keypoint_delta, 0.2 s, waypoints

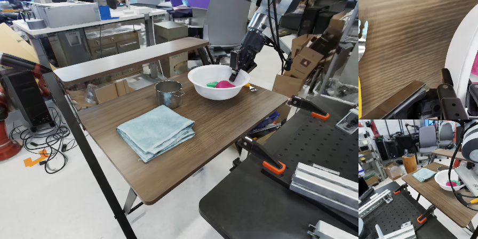R 194 313 681, -44 85 -28, -74 -52 -43, 10. Camera 372, -1 59 81, 100 2 0

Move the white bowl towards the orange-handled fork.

R525489448490493496504503505
